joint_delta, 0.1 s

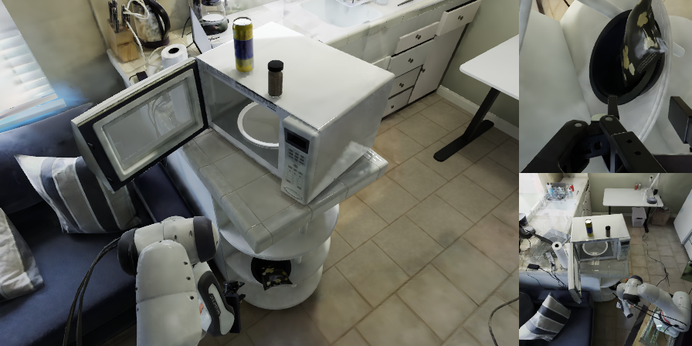R joints 11 74 -1 -117 -133 115 71, 458 -74 -412, 64 -55 -53, -66 -4 -75, 46. Camera -57 -133 864, 66 -2 -75, -3 -100 -1

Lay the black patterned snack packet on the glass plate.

R450627426557292407729499
